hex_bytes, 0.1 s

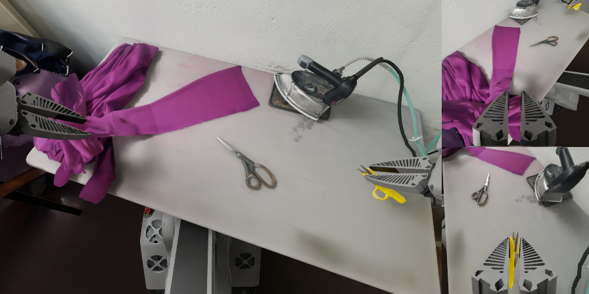R 403 460 127, -32 91 28, 65 0 76, 26. L -320 383 212, 38 91 18, 44 0 -90, 35. Base. Camera 552, 2 92 39, 100 -2 0

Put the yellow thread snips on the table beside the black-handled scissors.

8557D882E7F77FC80CFFF800800800800800800B35800800800
